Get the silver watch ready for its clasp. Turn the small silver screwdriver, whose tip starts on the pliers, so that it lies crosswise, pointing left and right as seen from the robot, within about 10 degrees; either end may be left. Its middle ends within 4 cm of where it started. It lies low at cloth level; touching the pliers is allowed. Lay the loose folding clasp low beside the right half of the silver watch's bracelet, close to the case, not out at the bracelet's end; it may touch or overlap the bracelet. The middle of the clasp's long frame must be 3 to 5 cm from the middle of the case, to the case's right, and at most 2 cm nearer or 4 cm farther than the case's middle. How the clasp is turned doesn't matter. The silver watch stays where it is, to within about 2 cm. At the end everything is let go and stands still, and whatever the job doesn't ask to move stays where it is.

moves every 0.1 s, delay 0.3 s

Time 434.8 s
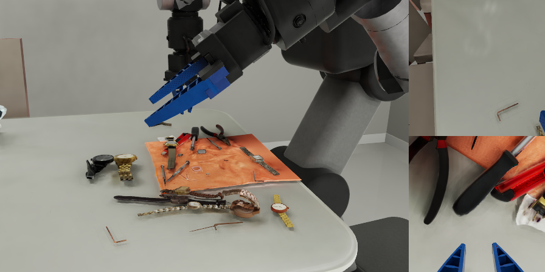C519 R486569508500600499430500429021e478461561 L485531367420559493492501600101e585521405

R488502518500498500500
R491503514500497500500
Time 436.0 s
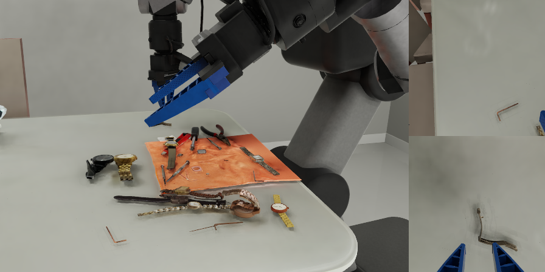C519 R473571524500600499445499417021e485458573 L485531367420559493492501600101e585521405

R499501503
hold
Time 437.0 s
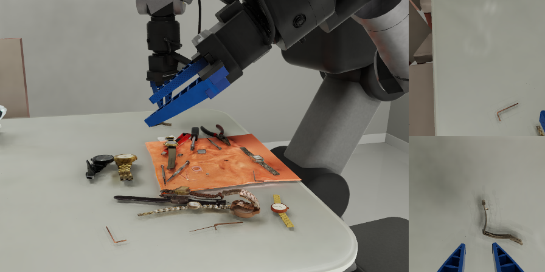C519 R472572526500600500446500416021e486459573 L485531367420559493492501600101e585521405

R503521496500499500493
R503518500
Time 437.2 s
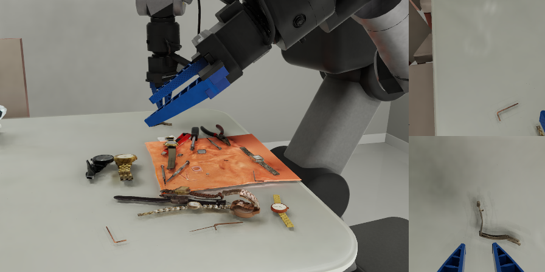C519 R472575523499600500445499416020e484461571 L485531367420559493492501600101e585521405

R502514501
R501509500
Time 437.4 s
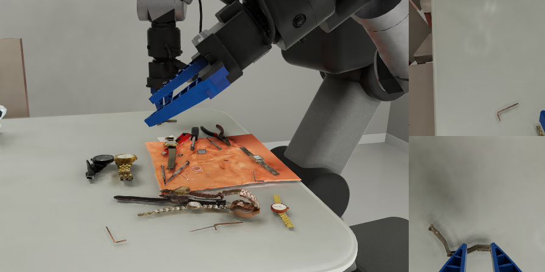C519 R472578523499600500445499416016e484463570 L485531367420559493492501600101e585521405

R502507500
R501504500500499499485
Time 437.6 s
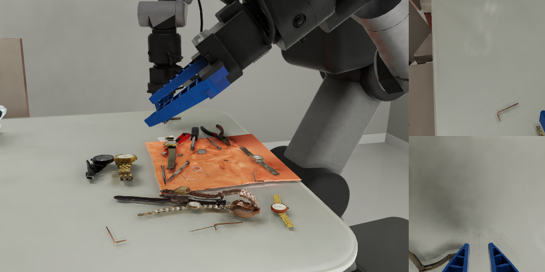C519 R472580523499600500445499416015e484465570 L485531367420559493492501600101e585521405

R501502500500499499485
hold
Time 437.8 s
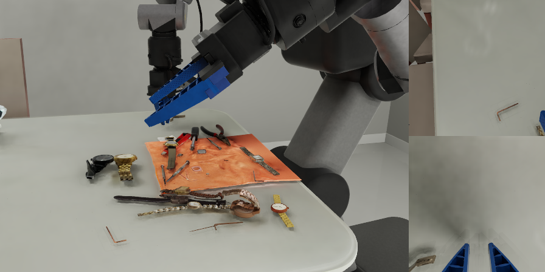C519 R472582523500600500445500416010e483466569 L485531367420559493492501600101e585521405

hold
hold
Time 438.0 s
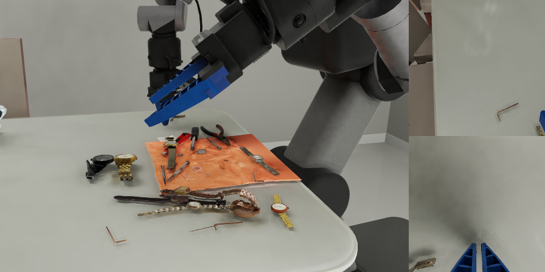C519 R472582523500600500446500416000e483466569 L485531367420559493492501600101e585521405

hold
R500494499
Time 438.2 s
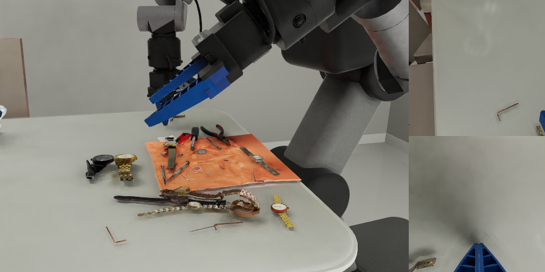C519 R472582523500600500446500416000e483466569 L485531367420559493492501600101e585521405

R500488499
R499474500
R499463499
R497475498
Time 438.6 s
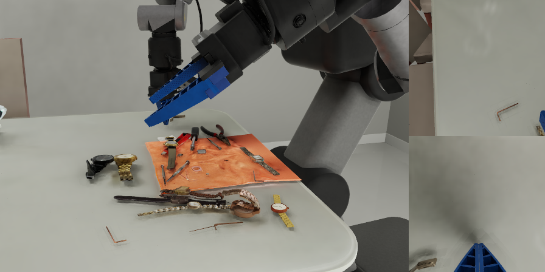C519 R473579523501600500446501416000e484464570 L485531367420559493492501600101e585521405

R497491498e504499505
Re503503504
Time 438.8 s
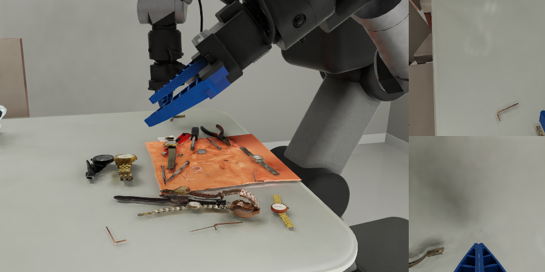C519 R473573523501600500446501416000e484461571 L485531367420559493492501600101e585521405

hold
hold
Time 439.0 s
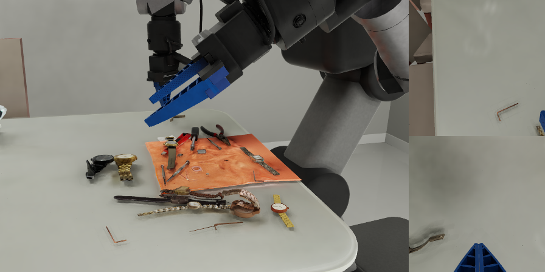C519 R472571523500600500446500416000e485460572 L485531367420559493492501600101e585521405

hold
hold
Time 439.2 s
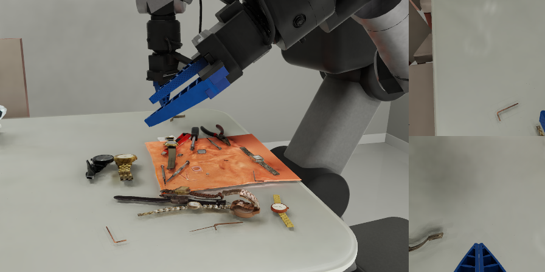C519 R472571522500600500446500416000e485460573 L485531367420559493492501600101e585521405

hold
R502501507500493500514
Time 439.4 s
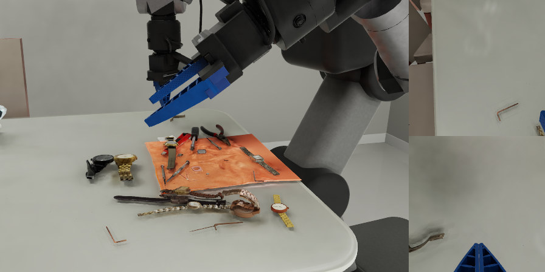C519 R472571523500600500446500416000e485460573 L485531367420559493492501600101e585521405

R504502514500486500507
R506503518500485500505
R507503517500484500500
R507503517500484500505
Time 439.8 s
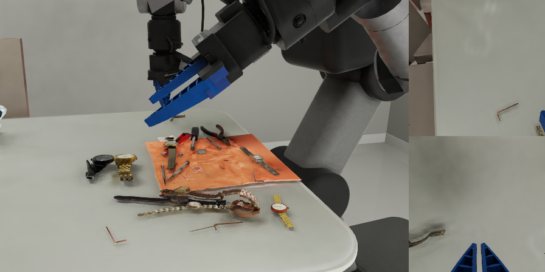C519 R473571525500600500456500410008e486459575 L485531367420559493492501600101e585521405

R507503517500484499500
R507503517501485499506
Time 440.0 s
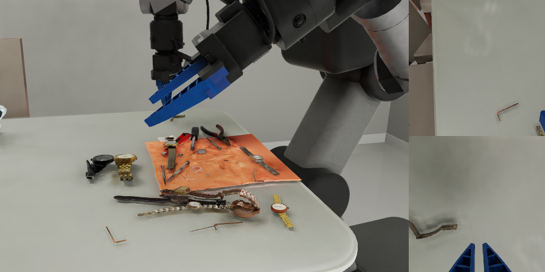C519 R474571529499600499468499405007e488458577 L485531367420559493492501600101e585521405

R507502517501485500505
R505502510500491500500
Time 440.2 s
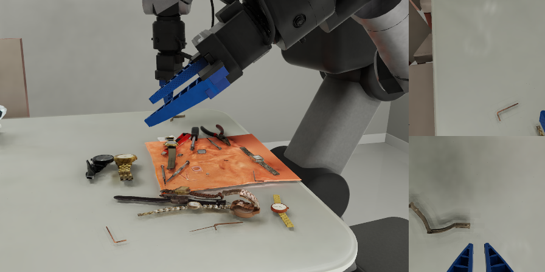C519 R475572532500600499480499402011e490457579 L485531367420559493492501600101e585521405

R504502509500493499505
R504502510500490500500
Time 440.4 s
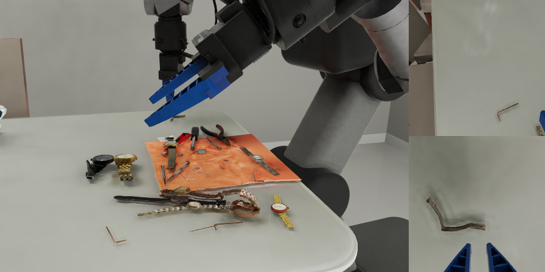C519 R476572535500600500492500400015e491456580 L485531367420559493492501600101e585521405

R504502512500492500500
R504501506500495499500
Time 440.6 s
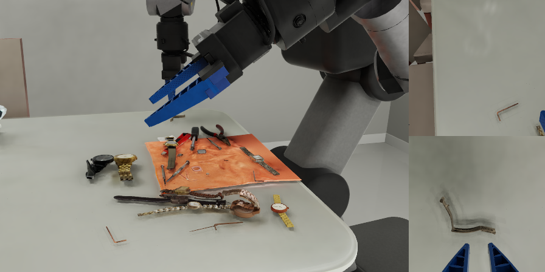C519 R477573537500600500500500400018e492455581 L485531367420559493492501600101e585521405

R502501505500496499505
R502501506500495500505e505502505
